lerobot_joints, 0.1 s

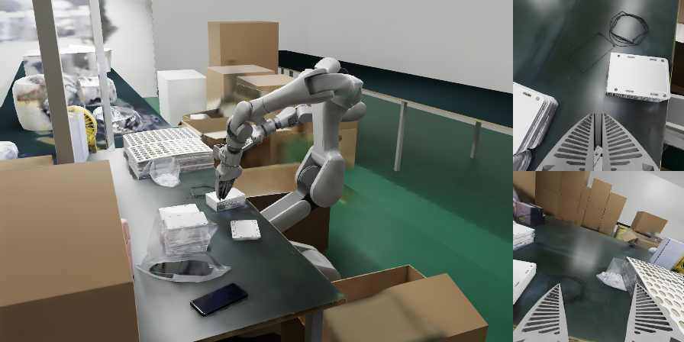R joints -156 7 6 -168 -20 -23 16, 361 -271 185, 93 -3 -36, 9 -94 32, 119. L joints -32 47 132 -107 -78 40 -23, 513 112 97, 13 -34 -93, -94 -35 0, 10. Camera 955 1751 825, -32 -88 -34, -94 34 0
{"right_j1.pos": -155.9, "right_j2.pos": 6.8, "right_j3.pos": 5.9, "right_j4.pos": -167.8, "right_j5.pos": -20.5, "right_j6.pos": -23.4, "right_j7.pos": 15.8, "right_grip.pos": 99, "left_j1.pos": -31.7, "left_j2.pos": 47.4, "left_j3.pos": 131.7, "left_j4.pos": -106.8, "left_j5.pos": -77.8, "left_j6.pos": 39.8, "left_j7.pos": -22.7, "left_grip.pos": 9}

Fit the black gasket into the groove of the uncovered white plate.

{"right_j1.pos": -155.9, "right_j2.pos": 6.8, "right_j3.pos": 5.9, "right_j4.pos": -167.8, "right_j5.pos": -20.5, "right_j6.pos": -23.4, "right_j7.pos": 15.8, "right_grip.pos": 99, "left_j1.pos": -26.5, "left_j2.pos": 38.6, "left_j3.pos": 123.8, "left_j4.pos": -99.9, "left_j5.pos": -99.4, "left_j6.pos": 47.6, "left_j7.pos": -3.9, "left_grip.pos": 10}
